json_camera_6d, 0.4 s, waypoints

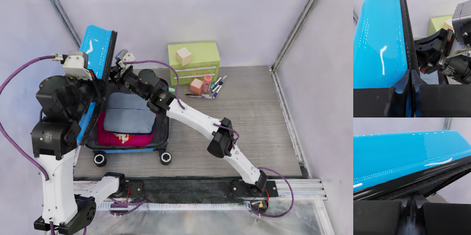R -261 -179 720, -83 -56 1, 51 -75 41, 0. L -248 -119 626, 10 -75 65, 99 7 -8, 0. Camera 951, -4 -50 -87
{"right": {"position": [-0.261, -0.179, 0.720], "rotation": [0.225, -0.346, -0.911, 0.515, -0.751, 0.413], "gripper": 0.000}, "left": {"position": [-0.248, -0.119, 0.626], "rotation": [-0.014, -0.654, -0.756, 0.994, 0.070, -0.079], "gripper": 0.000}}

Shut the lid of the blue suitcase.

{"right": {"position": [-0.239, -0.170, 0.734], "rotation": [0.187, -0.366, -0.912, 0.528, -0.745, 0.408], "gripper": 0.000}, "left": {"position": [-0.232, -0.122, 0.612], "rotation": [0.007, -0.643, -0.765, 0.985, 0.138, -0.108], "gripper": 0.000}}
